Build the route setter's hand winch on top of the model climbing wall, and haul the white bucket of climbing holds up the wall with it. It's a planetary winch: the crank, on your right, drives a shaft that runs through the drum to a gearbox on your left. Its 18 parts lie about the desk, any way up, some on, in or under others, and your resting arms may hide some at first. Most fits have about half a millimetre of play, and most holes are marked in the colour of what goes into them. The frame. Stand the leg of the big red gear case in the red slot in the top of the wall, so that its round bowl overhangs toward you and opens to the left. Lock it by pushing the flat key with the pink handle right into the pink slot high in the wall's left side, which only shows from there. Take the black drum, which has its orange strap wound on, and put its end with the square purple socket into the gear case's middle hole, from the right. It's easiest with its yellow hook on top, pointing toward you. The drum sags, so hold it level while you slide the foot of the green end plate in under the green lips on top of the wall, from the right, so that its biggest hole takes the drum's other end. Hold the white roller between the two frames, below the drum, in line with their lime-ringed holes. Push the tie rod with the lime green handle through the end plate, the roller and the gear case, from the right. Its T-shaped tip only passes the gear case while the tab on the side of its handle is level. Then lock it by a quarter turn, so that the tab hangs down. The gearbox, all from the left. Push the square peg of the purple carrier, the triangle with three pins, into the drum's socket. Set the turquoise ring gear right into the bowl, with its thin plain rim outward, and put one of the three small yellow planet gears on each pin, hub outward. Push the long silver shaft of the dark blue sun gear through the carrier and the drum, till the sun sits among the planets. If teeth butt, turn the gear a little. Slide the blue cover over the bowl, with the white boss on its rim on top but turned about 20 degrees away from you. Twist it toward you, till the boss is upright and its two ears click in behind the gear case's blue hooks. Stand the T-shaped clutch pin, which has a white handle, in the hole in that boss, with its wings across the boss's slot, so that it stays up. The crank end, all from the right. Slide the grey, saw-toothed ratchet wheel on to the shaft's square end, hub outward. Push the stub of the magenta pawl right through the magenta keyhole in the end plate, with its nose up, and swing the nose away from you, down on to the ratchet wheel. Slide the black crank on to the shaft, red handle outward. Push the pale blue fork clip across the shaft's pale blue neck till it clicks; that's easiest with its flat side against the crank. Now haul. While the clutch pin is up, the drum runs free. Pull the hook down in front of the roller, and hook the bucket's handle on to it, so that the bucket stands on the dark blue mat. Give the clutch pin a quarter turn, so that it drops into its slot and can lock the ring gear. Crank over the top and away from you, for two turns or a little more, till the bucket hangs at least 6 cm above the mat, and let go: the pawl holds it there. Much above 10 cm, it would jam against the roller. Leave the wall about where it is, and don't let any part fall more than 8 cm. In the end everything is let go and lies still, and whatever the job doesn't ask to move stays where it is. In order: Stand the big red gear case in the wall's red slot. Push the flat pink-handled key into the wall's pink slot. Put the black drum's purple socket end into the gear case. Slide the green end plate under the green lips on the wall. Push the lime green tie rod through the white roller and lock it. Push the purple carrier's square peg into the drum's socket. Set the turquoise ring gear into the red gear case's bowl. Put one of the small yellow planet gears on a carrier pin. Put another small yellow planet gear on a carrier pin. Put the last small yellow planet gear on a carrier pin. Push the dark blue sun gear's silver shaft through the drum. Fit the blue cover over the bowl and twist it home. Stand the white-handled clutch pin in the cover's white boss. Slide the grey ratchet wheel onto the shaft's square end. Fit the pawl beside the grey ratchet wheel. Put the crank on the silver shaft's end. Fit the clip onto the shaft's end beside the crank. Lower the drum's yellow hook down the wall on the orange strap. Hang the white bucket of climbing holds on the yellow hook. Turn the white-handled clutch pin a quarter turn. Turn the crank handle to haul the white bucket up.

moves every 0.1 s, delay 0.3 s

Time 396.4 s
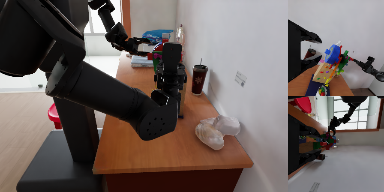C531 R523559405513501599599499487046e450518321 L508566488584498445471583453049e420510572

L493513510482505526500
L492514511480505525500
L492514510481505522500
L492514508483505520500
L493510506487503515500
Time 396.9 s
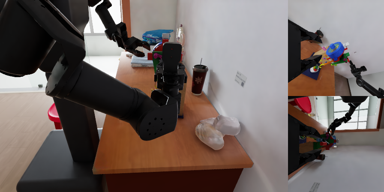C531 R523559405513501599599499487046e450518321 L503573491573519435433537436049e416506573

L495508504491502510500
L496505501496502505500
L498503501
hold
hold
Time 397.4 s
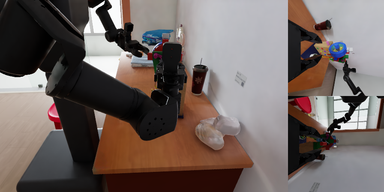C531 R523559405513501599599499487046e450518321 L500577494563521425423501436049e417507573

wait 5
R501500507
R502500513
R502501519
R503501522
R502501522
R502501519
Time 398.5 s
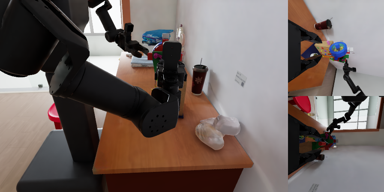C531 R524559408513501599599499487046e451518321 L500578494562521425423500436049e417508572

R501502514
R501502511
R500502506
R500502502
R500502500
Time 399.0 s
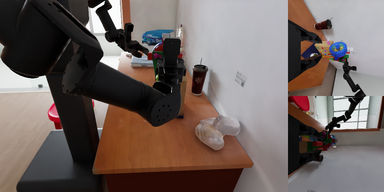C531 R525559418513501599599499487046e454519324 L500578494562521425423500436049e417508572

R500503499
R500503499
R500503499
R500502499
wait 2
R500501499500501500494
R500501500500500500494
R499500500500500500488
R500500501500500500488
R500500500500500500488
